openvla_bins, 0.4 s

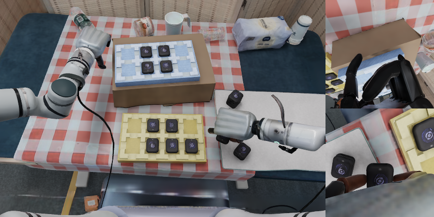R 196 84 710, -3 50 86, -90 -39 20, 39, tips -5 90 127, -14 123 156, -17 76 90, -33 82 79, -47 83 64. L -199 -182 772, 39 27 88, 10 -96 25, 74, tips 30 82 134, 44 144 144, 33 86 79, 49 84 69, 60 88 52. Camera 723, 2 -50 -87

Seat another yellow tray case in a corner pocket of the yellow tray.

88 111 139 128 106 90 50 128 128 128 128 128 128 128 128 128 128 128 128 128 128 128 128 128 128 128 128 128 192 128 128 128 128 128 128 128 128 128 128 128 128 128 128 128
